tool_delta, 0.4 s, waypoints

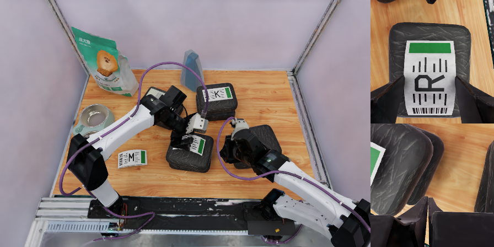R 134 825 353, -43 68 60, 90 34 25, 0. L 9 773 382, 68 71 -19, -24 -3 -97, 69. Camera 947, -1 86 51, 100 1 0

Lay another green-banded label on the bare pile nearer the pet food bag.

R500500500500500500500 L499497504501500501482
